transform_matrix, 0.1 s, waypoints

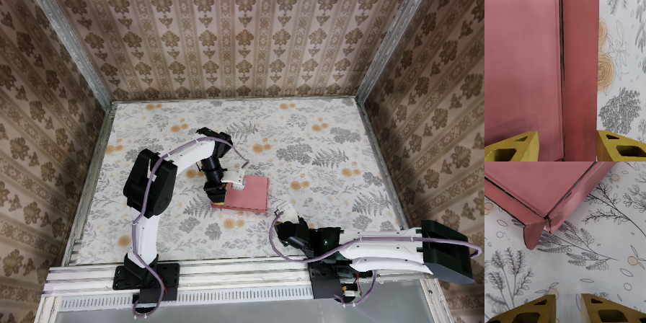R 150 -131 38, 64 32 -70, 48 -87 4, 13. L 235 67 65, -43 -20 -88, -90 14 41, 30. Camera -146 25 935, 52 -3 -86, -5 -100 1
right matrix: 0.596 0.482 0.642 0.150 0.365 -0.875 0.318 -0.131 0.715 0.045 -0.698 0.038; gripper: 0.013
left matrix: -0.042 -0.900 -0.433 0.235 -0.970 0.140 -0.197 0.067 0.238 0.412 -0.880 0.065; gripper: 0.030

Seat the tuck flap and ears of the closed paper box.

right matrix: 0.486 0.706 0.515 0.157 0.489 -0.708 0.509 -0.118 0.724 0.005 -0.689 0.044; gripper: 0.006
left matrix: -0.038 -0.893 -0.449 0.229 -0.970 0.141 -0.199 0.071 0.241 0.428 -0.871 0.061
